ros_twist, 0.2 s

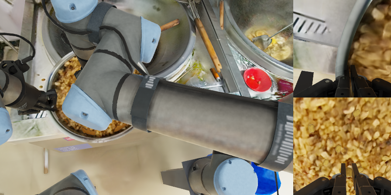R 385 47 234, 6 -1 -100, 39 -92 3, 11. L 339 223 163, 7 -23 -97, 25 -94 24, 4. Camera 79 5 755, 38 -17 -91, -20 -97 10

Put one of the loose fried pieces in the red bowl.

right_twist: {linear: {x: 0.055, y: -0.125, z: 0.008}, angular: {x: 0.01, y: 0.04, z: -0.25}}
right_gripper: {position: 0.011}
left_twist: {linear: {x: 0.000, y: 0.000, z: 0.000}, angular: {x: 0.00, y: 0.00, z: 0.00}}
left_gripper: {position: 0.000}
